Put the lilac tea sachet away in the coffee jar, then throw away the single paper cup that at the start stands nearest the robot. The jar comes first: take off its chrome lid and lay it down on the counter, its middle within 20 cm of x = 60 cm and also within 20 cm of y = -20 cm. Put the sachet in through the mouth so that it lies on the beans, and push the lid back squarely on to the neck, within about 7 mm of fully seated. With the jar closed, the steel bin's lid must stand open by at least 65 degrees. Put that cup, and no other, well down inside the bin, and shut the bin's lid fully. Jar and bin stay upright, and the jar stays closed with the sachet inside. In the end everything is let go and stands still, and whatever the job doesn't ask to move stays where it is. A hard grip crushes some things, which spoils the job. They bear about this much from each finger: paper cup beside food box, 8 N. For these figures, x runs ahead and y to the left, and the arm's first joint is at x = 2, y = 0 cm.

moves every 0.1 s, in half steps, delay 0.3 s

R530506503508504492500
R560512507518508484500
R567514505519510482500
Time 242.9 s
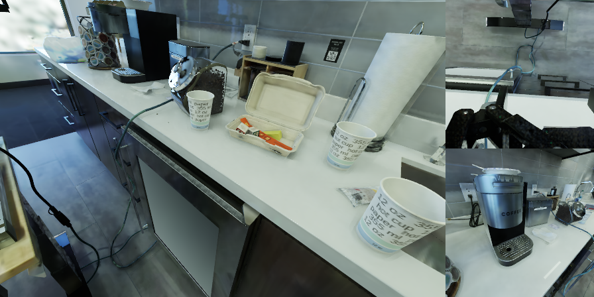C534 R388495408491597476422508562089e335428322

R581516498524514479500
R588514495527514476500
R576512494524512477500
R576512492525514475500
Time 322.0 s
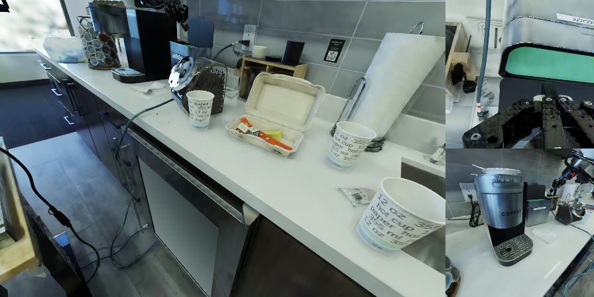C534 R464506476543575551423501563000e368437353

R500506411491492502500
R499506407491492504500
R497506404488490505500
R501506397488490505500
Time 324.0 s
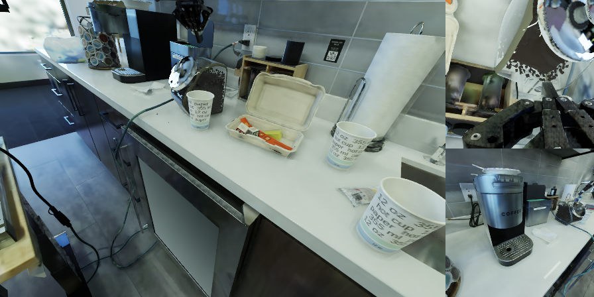C534 R485513418525586545410504543000e364432338

R511532433492490506500
R509546438492490508500
R508558442489488510500
R508568442489488510500
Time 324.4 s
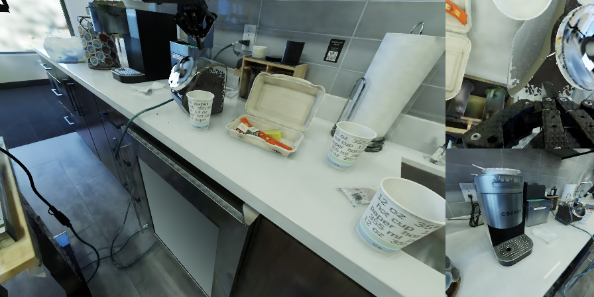C534 R487517407521588543407504537000e366433337

R508558451490490508500
R505556462490492508500
R499552471492492506500
R498548477492492506500
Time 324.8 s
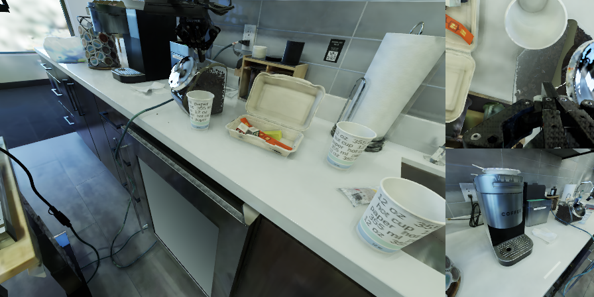C534 R488525399516590540405502531000e369434336

R495542478492494506500
R497536479492496506500
R497528479493498504500
R497524479493498504500
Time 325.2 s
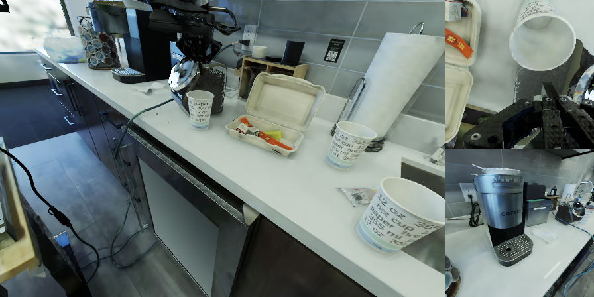C534 R488533397512591539404501527000e372435337

R497522479493498504500
R497522479493498502500
R497522479491498502500
R497520481493498502500
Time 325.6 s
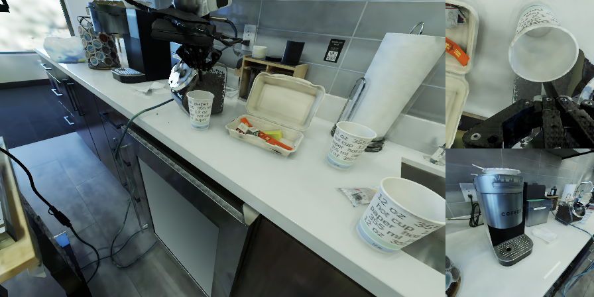C534 R488536396510592538403500525000e374436337

R499514481493500502500
R498510483493500502500
R498506483493500502500
R498504483494500500500
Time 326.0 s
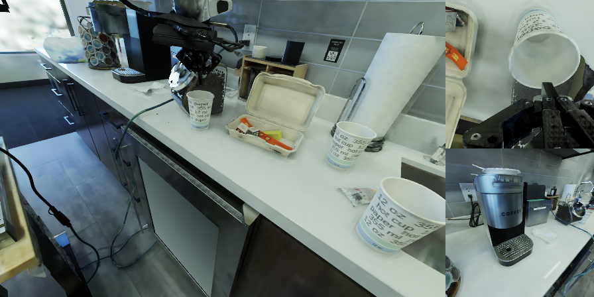C534 R488538395509592538403500524000e375436338

R498504483494502500500
R497504487
R496502491
R495502497
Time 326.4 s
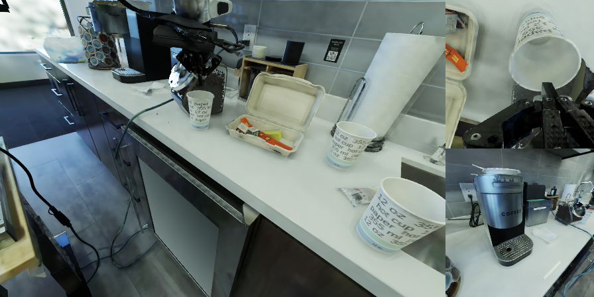C534 R488539394509593536403500523000e375437338

R494500500
R495500503
R495500503
R498500501
